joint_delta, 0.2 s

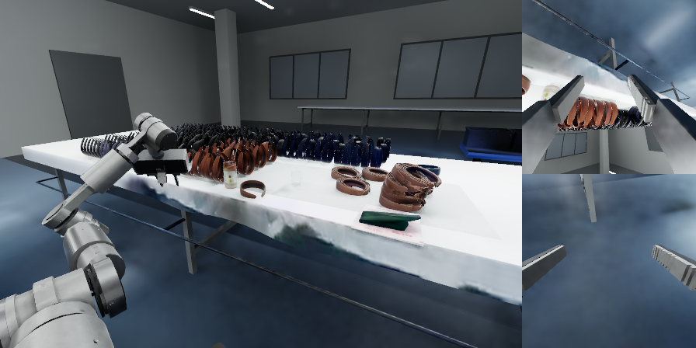R joints 112 -78 -86 -78 15 52 -9, 656 -397 -271, 75 -1 -66, 1 -100 3, 92. L joints -90 -7 56 -97 -51 101 136, 438 873 133, 34 55 -76, -82 57 4, 47. Torso joints 311. Base. Head 47 19. Camera 111 35 437, 64 70 -31, 73 -68 -2

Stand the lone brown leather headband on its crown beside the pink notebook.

L500500500500500500500499 B510499489 E499500
